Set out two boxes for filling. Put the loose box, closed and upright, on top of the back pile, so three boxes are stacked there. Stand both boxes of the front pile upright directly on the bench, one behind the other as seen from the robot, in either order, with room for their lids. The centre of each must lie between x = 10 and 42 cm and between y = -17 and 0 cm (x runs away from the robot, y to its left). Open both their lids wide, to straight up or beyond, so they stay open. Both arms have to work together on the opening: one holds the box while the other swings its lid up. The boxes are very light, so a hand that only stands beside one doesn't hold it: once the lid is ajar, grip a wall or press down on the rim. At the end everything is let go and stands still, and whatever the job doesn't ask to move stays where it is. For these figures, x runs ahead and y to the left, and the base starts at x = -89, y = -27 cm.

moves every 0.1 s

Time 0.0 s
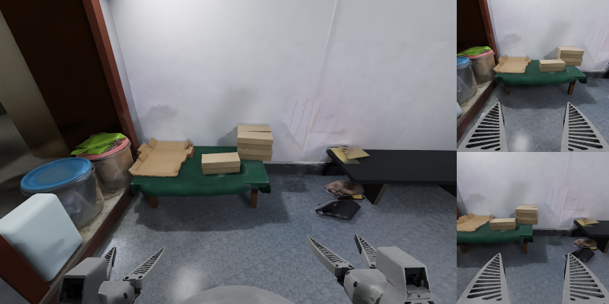C530 R570611328499534594600499501118e551563166 L441620324501539592600501499119e441559164 E500530

B505499500 E502499
B510498500
B514497500
B518496500
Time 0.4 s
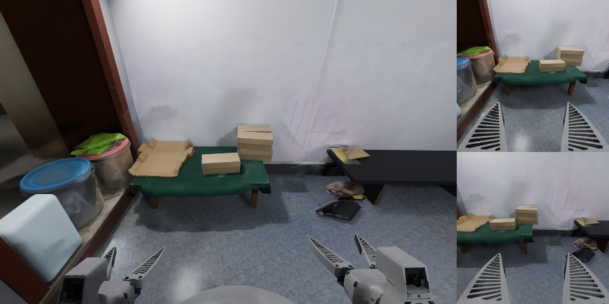C530 R570611329500534594600499501118e551563167 L441620325501539592600501499119e441559164 E500530

B520494500
B521494500
B522493500
B522493500
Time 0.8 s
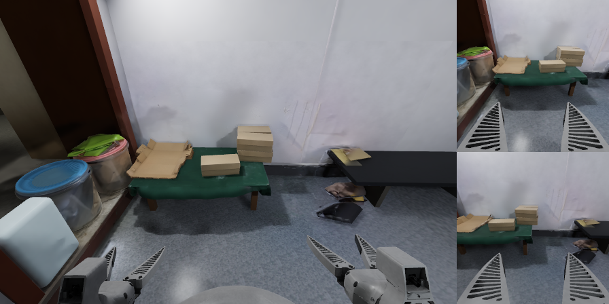C530 R566612328500534594600499501118e546564166 L437621324501539592600501499119e437560164 E500530

B522493500
B522493500
B522493500
B522493500
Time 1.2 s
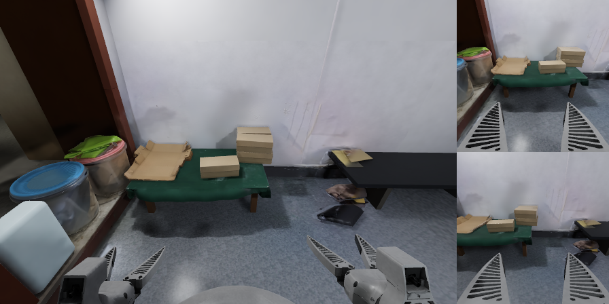C530 R572612329499534594600499502118e554564167 L443620325500539592600501500119e444560164 E500530

B522493500
B522493500
B522493500
B522493500
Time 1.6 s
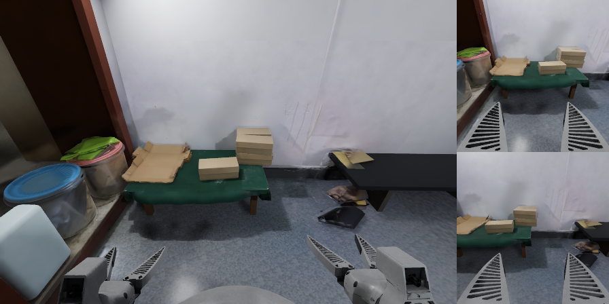C530 R571611331498534594600499502118e554564169 L442620326499539592600501500119e444559165 E500530

B522493500
B522493500
B522493500
B521493500
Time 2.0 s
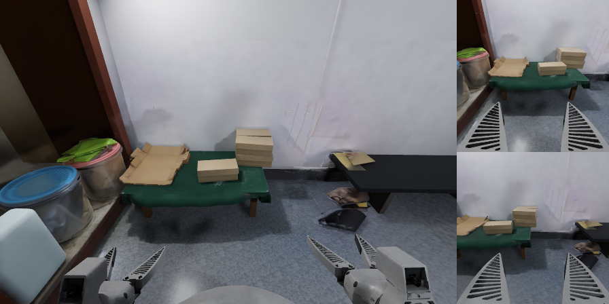C530 R568613330499534594600499501118e550565167 L439621325500539592600501499119e440561165 E500530

B521493500
B521493500
B522493500
B522493500
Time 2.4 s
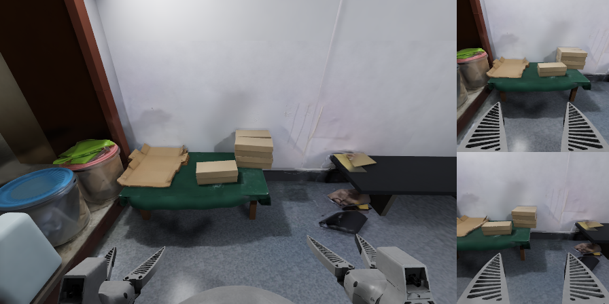C529 R570609331499534594600499501118e551561169 L441618327500539592600501499119e442557166 E500530

B522493500
B522493500
B522493500
B522493500
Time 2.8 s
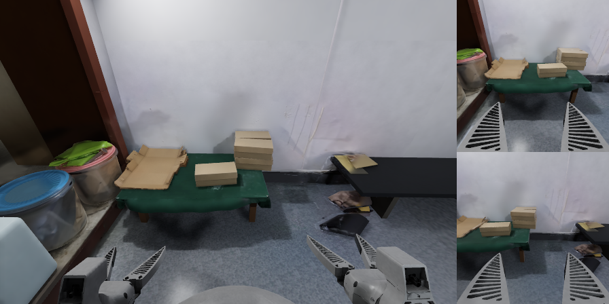C529 R571611331499534594600499501118e552563169 L442619327501539592600501499119e442559166 E500530

B522493500
B522493500
B522493500
B522493500
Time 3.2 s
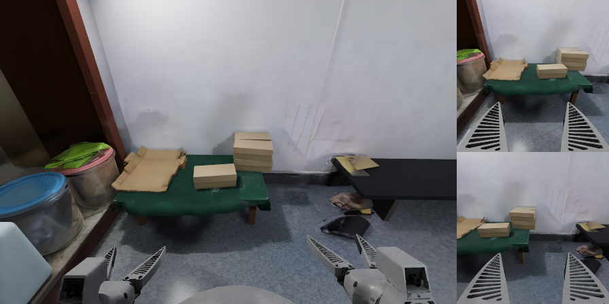C529 R569610330499534594600499502118e552562167 L440618325500539592600501500119e442558164 E500530

B521493500
B521493500
B521493500
B522493500
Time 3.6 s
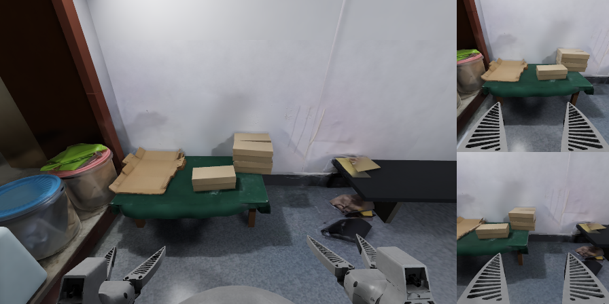C530 R571611337498534594600499503118e555563174 L442619331499539592600501501119e445558170 E500530

B522493500
B522493500
B522493500
B522493500
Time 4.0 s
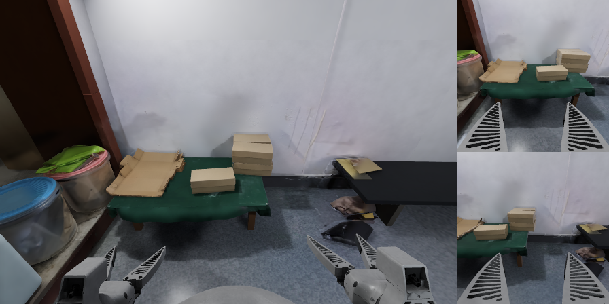C530 R571610329499534594600499502118e553562167 L442618325500539592600501500119e444557164 E500530

B522493500
B522493500
B522493500
B522493500
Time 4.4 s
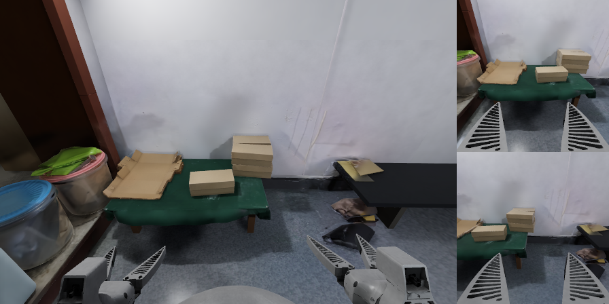C530 R571611331498534594600499502118e554563169 L442619326500539592600501500119e444559165 E500530

B522493500
B522493500
B522493500
B521493500
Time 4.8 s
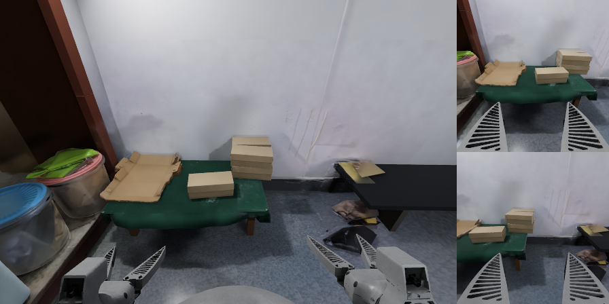C529 R568612332499534594600499501118e550564169 L439620327500539592600501499119e440560167 E500530

B521493500
B521493500
B522493500
B522493500
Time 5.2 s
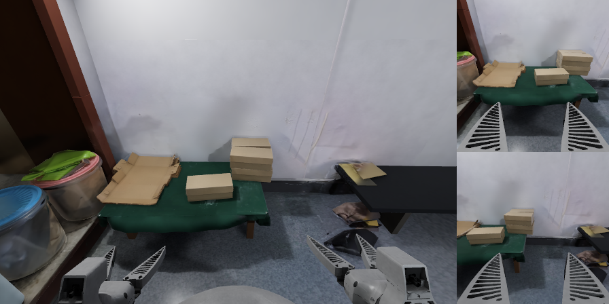C529 R570613331499534594600499502118e552565168 L441621326500539592600501500119e443560165 E500530

B522493500
B522493500
B522493500
B522493500
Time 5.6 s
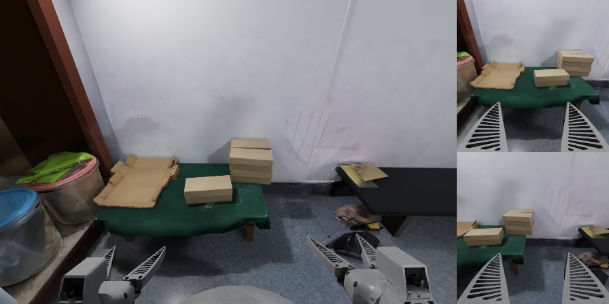C530 R571611330499534594600499502118e554563168 L442619325500539592600501500119e444558165 E500530

B522493500
B522493500
B522493500
B522493500
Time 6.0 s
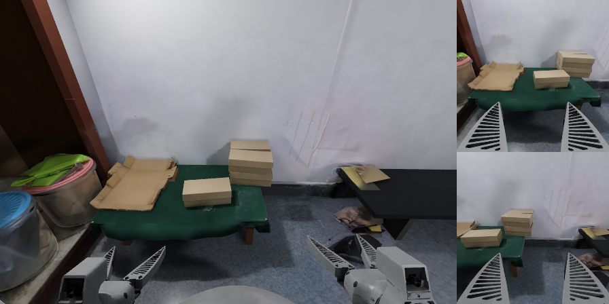C529 R569611332498534594600499502118e552563169 L440619326500539592600501500119e442559166 E500530

B521493500
B521493500
B521493500
B522493500
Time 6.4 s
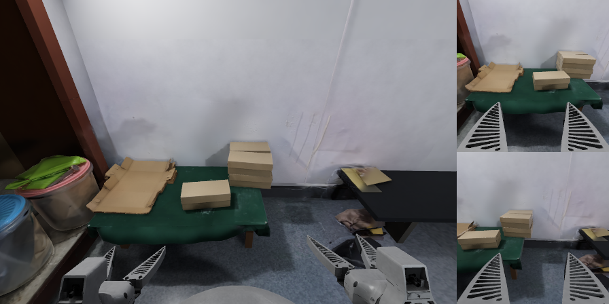C530 R574612333499534594600499501118e556564171 L445621328500539592600501500119e446560168 E500530

B522493500
B522493500
B522493500
B522493500
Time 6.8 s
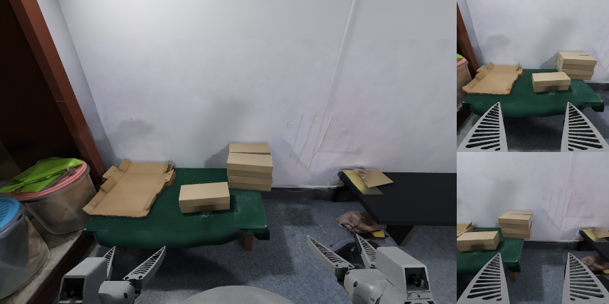C529 R573614331499534594600499501118e555566169 L444622327500539592600501499119e445561167 E500530

B522493500
B522493500
B522493500
B522493500
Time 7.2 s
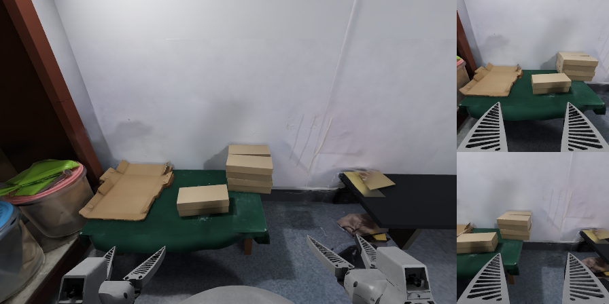C529 R570611331498534594600499503118e554563169 L441620325499539592600501501119e444559165 E500530

B522493500
B522493500
B522493500
B521493500
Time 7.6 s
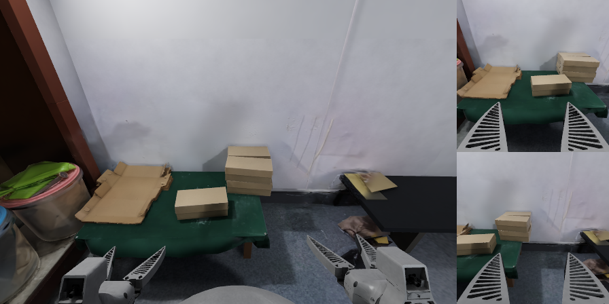C529 R572609331498534594600499502118e556561168 L443618325499539592600501500119e446557165 E500530

B521493500
B521493500
B522493500
B522493500
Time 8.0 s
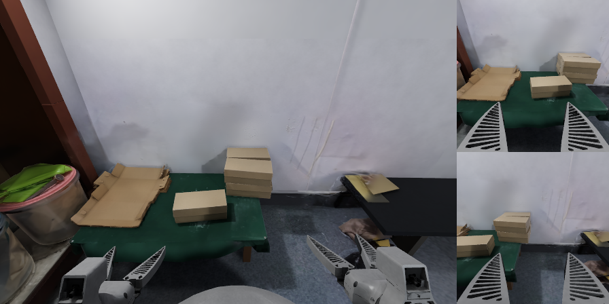C530 R571611333498534594600499502118e555563171 L442620328499539592600501500119e445559167 E500530

B522493500
B522493500
B522493500
B522493500
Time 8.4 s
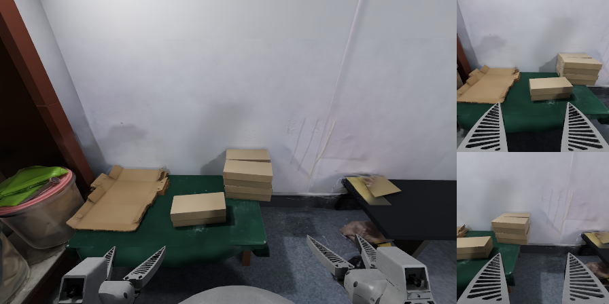C530 R570613330499534594600499501118e552565168 L441622326500539592600501499119e442561166 E500530

B522493500
B522493500
B522493500
B522493500
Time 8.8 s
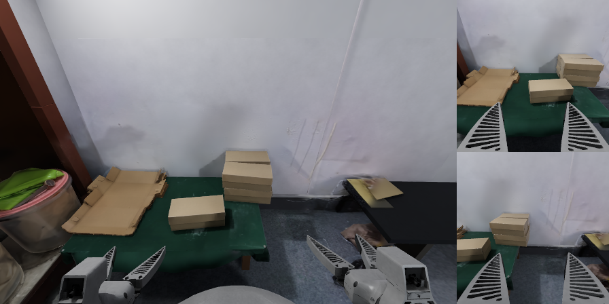C529 R571611330498534594600499503118e555563168 L442619325499539592600501501119e445559164 E500530

B522493500
B522493500
B522493500
B521493500
